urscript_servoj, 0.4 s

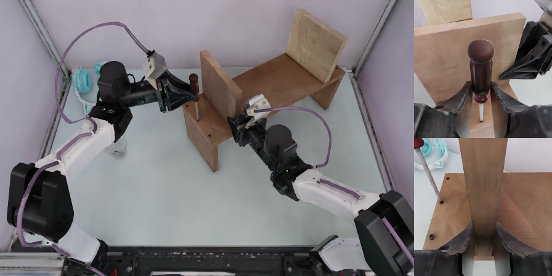R joints 35 76 37 38 2 0, 355 -69 228, 85 53 -2, 53 -85 1, 19. L joints -17 91 69 24 58 -1, 375 41 317, 25 -97 2, -97 -25 -1, 22. Camera -174 -18 949, 54 2 -84, 1 -100 -2
servoj([0.6040, 1.3335, 0.6440, 0.6596, 0.0417, 0.0029]) # right
rq_move(197) # right
servoj([-0.2935, 1.5914, 1.1961, 0.4107, 1.0199, -0.0105]) # left
rq_move(190) # left

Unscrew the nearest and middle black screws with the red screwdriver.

rq_move(255) # right
servoj([-0.4473, 1.4380, 1.0634, 0.3645, 0.4744, -0.0032]) # left
rq_move(255) # left
